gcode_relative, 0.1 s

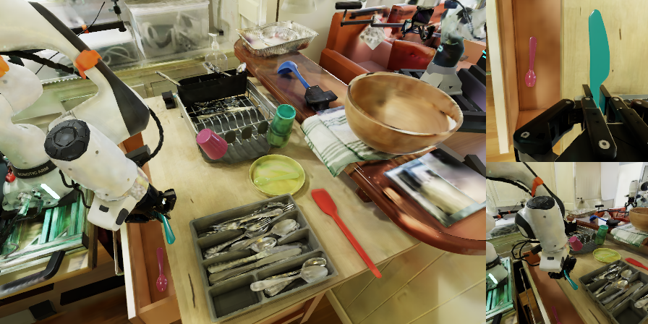R 337 -332 82, 23 17 -96, 97 4 24, 12. Camera 402 -756 655, 24 67 -70, 94 -34 0

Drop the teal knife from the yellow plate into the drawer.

G91 G1 X-10.1 Y-0.5 Z-3.2 A0.0 B0.0 C0.0 S0.0
